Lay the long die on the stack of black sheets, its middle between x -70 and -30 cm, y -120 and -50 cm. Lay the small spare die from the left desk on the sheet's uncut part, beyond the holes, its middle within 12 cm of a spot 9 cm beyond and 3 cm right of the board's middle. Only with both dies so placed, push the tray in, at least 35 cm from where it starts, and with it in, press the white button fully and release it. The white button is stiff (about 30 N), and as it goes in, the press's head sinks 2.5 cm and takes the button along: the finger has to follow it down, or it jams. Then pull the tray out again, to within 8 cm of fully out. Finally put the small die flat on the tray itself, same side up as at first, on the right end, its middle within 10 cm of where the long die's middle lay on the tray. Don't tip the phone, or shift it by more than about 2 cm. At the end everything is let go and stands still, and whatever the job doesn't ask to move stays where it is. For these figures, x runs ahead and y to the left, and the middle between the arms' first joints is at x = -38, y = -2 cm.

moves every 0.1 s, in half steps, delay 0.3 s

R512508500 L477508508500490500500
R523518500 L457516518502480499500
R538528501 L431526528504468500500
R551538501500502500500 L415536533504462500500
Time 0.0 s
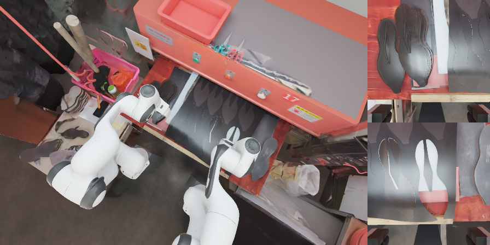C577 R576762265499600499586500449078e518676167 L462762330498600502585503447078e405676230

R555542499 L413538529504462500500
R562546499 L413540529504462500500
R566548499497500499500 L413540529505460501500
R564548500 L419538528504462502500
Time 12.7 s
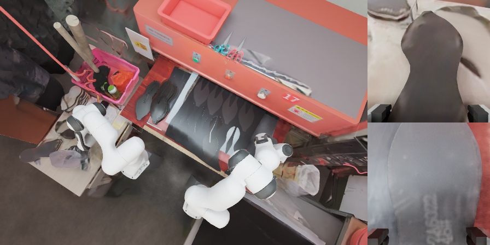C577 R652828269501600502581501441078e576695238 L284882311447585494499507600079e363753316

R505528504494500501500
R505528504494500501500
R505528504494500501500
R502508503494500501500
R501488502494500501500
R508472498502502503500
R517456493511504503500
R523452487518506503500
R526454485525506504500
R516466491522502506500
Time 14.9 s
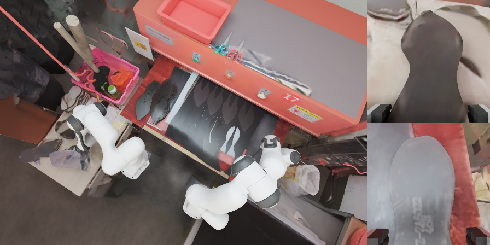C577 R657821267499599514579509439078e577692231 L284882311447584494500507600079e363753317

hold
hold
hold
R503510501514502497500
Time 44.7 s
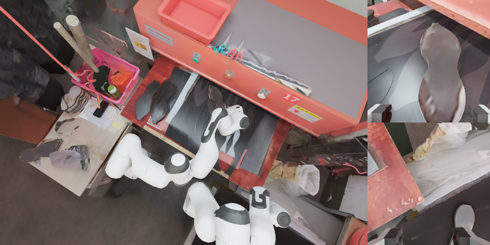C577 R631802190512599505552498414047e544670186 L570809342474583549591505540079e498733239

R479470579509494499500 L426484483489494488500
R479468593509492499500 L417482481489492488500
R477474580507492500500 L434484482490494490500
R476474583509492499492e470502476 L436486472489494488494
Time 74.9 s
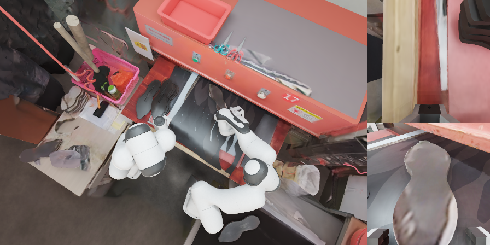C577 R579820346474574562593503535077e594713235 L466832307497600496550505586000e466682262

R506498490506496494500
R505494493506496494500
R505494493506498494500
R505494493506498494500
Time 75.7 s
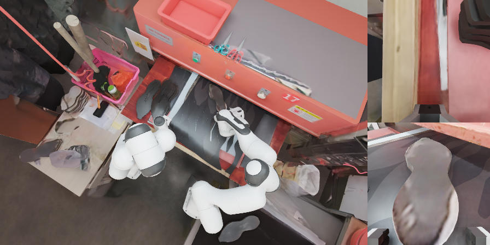C577 R580821345474574563593501537077e596714233 L466832307497600496550505586000e466682262

hold
hold
hold
hold
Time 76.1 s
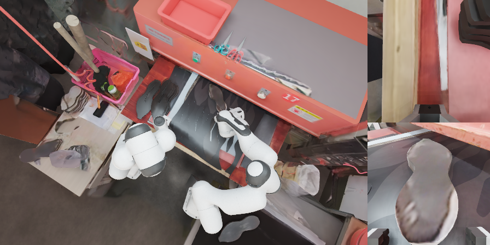C577 R579820344475573563593500537077e597714233 L466832307497600496550505586000e466682262

R499500510
R495502519
R491502528
R490502538
R490502543
R493506543
R493508543
R490508543
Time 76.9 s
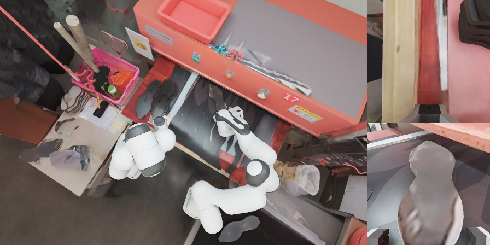C577 R577820347474573563592499539077e596715234 L466832307497600496550505586000e466682262

R489506541
R488506539
R490504535
R491504533496502505500
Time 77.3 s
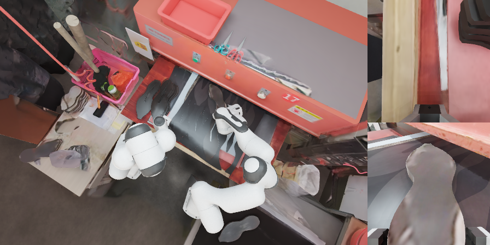C577 R576820351475573564592498539077e594716238 L466832307497600495550505586000e466682262

R491504533496502505500
R491504533496502505500
R491504528496502505500
R492504523496502505500
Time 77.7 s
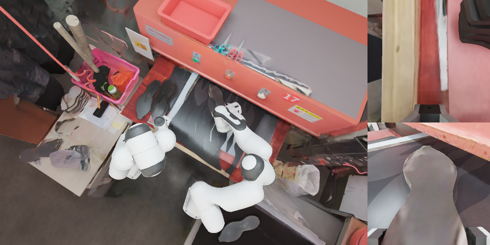C577 R575820354475573564592497538078e592716240 L466832307497600495550506586000e466682262

R495502519496502505500
R495502519497502506500
R494502517497502506500
R494502517497502506500
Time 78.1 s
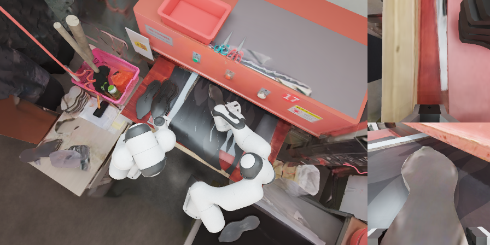C577 R575821356476573564592497539078e591717242 L466832307497600495550506586000e466682262

R496502516496502505500
R496500514
R499498510
R499498505
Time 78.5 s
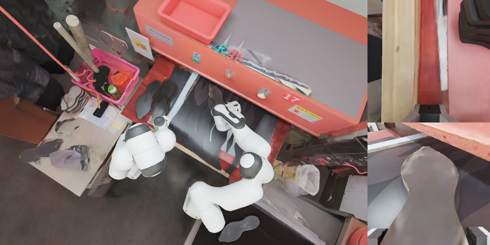C577 R574821357474573563592499538079e591717242 L466832307497600495550506586000e466682262

R500498504
R500498504
R500498504
R500498504
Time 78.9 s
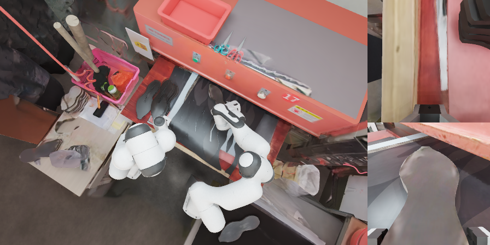C577 R574821358474573563592500538079e590717243 L466832307497600495550506586000e466682262

R500498504
R500498504
R500498504
R500498504
R500498504
R500498504500500500460
R500498504500500500460
R500498504500500500460
R500498504
R500498504
R500498504
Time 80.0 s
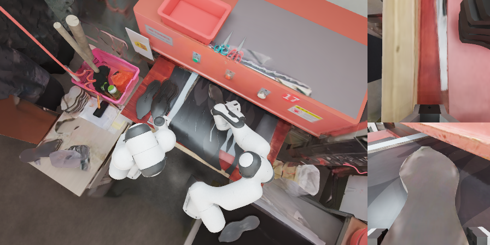C577 R574821358474573563592500538079e590717243 L466832307497600495550506586000e466682262

R500498504
R502486492 L507494508
R503476482 L512488516
R510450462501500502490 L521470529
R517424444504502502490 L530456536
R533416421505504501490 L536440539501498497519
R547412406504506500490 L539432535500498496519
R554416397505506497490 L541430532499496494516
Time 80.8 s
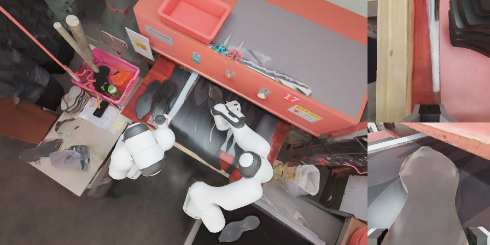C577 R574821356474573563593501538079e592716240 L467830311495600496551506586000e462680263

R540432417504502495490 L533450513498496492500
R537446416505502493490 L535452512497498495538
R537456416504504491490 L535450517499498498540
R543462411504506491490 L540442530502500499525
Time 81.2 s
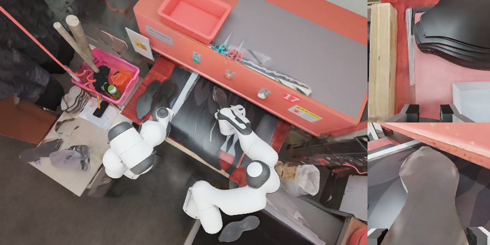C577 R581814347474571565594504533079e596713231 L471821318496600496550505586020e452675263

R538462425503504489490 L537448532
R543462422505504488490 L532452535506502503518e525510428
R547460420505504488490 L526456533506502503520e527514431
R550460414505506488490 L524456534506500503510
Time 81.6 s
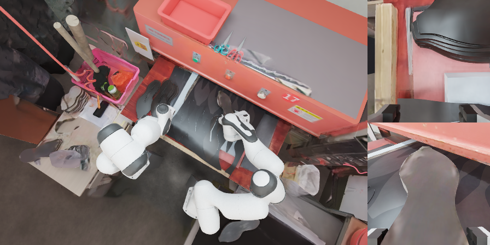C577 R587813337476571566595505529079e600710221 L475815319499600492549507587060e446673261

R541462426505504488490 L521462529508502502500
R540462422503506489490 L517472522507502500500
R541464419503506489490 L512480514507502500500
R547462413503506489490 L510486510
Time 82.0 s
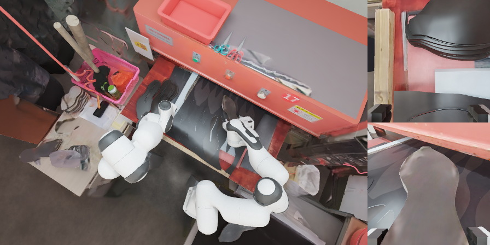C577 R595813326479571567597505525079e603710211 L478810323498600493549507587077e448674254

R539464427505504488490 L509488508
R541464423505504488490 L509488508
R539466420503506489490 L507490508
R544466412503506489490 L506492506
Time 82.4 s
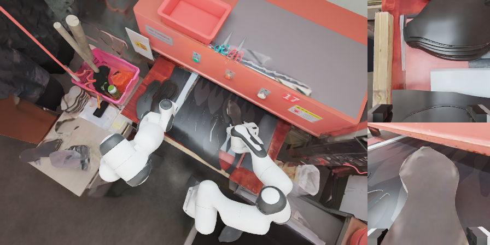C577 R602813316483571568598505519079e604709201 L478808324497600494549506587077e449674252

R534466427503504489490 L502496503
R535468425503504489490
R536468422501504490490
R542468416501504490490
